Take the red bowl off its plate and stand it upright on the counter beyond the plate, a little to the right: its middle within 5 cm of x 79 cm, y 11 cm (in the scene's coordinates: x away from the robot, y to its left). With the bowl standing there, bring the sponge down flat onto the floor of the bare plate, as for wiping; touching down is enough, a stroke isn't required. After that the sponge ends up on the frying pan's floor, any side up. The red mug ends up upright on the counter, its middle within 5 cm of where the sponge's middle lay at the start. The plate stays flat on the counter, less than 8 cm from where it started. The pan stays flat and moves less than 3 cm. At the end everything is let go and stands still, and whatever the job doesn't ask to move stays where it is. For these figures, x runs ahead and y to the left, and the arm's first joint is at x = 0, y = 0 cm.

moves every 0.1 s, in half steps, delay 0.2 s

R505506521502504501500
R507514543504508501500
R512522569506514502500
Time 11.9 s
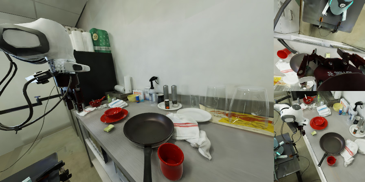C513 R424535338495600499416496554084e332448268

R515526589505518504500
R519528597507522505500
R523526601506524507500
R525524602506526507495
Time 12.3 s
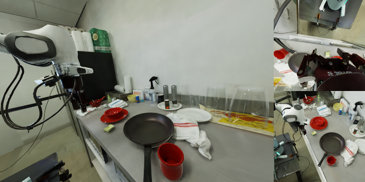C513 R424538346495600502419494558084e336446271

R527522602508528507495
R526522604508530507491
R527522602508530507495
R527524602509532505490
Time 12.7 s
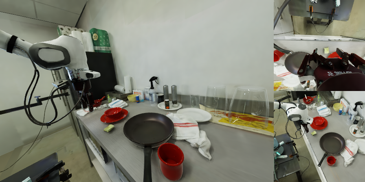C513 R426543359492599507426490567078e344442279

R526524604510532506495
R525524604510532506489
R525524604510532508494
R525524604510532508488
